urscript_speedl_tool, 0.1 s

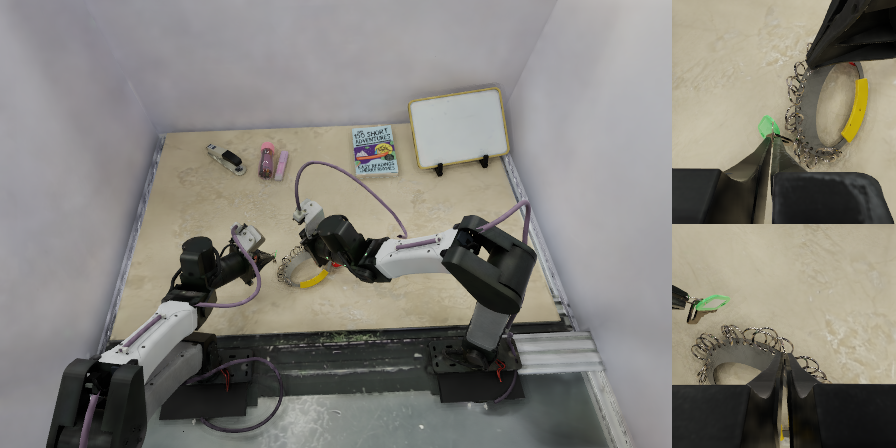R -79 799 418, -67 50 54, 64 2 77, 2. L -174 791 384, 68 36 64, 68 1 -73, 2. Camera 879, -1 86 52, 100 1 0

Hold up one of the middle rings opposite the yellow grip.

speedl(in_tool([0.000, 0.000, 0.000, 0.00, 0.00, 0.00]), a=5) # right
rq_move(255) # right
speedl(in_tool([0.000, 0.000, 0.000, 0.00, 0.00, 0.00]), a=5) # left
rq_move(255) # left
